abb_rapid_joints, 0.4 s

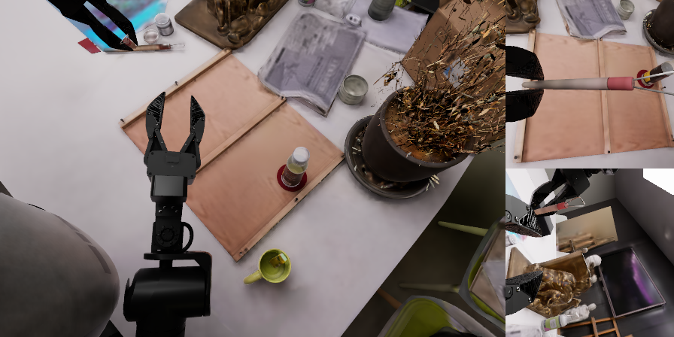R joints 23 -18 30 -139 -16 11 1, 374 51 348, 79 60 8, 60 -75 -27, 46. L joints 26 102 24 -122 30 16 -52, 430 259 309, 21 -42 -88, -94 16 -30, 11. Camera 223 -243 797, 26 20 -94, 61 -80 0
T_ROB_R: MoveAbsJ [22.7,-17.5,30.1,-138.7,-16.1,11.0,0.7], vmax, fine, tool0;
T_ROB_R: g_MoveTo 45.9;
T_ROB_L: MoveAbsJ [26.3,102.2,23.9,-122.2,30.4,16.2,-51.7], vmax, fine, tool0;
T_ROB_L: g_MoveTo 10.9;

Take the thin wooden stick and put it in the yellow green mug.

T_ROB_R: MoveAbsJ [7.5,-12.0,37.6,-128.4,-18.1,7.9,2.2], vmax, fine, tool0;
T_ROB_R: g_MoveTo 45.2;
T_ROB_L: MoveAbsJ [28.7,111.3,34.0,-123.7,55.1,27.1,-41.8], vmax, fine, tool0;
T_ROB_L: g_MoveTo 0.0;
